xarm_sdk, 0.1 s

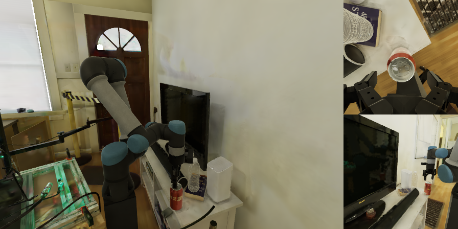R 265 -102 155, 0 0 -100, -57 -82 0, 85. Camera -44 -722 676, 40 88 -25, 91 -42 0
arm.set_servo_cartesian([264.6, -101.7, 155.2, 179.8, 0.2, -35.0])
arm.set_gripper_position(849)

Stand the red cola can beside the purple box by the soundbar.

arm.set_servo_cartesian([265.7, -100.9, 127.9, 179.8, 0.2, -34.9])
arm.set_gripper_position(850)
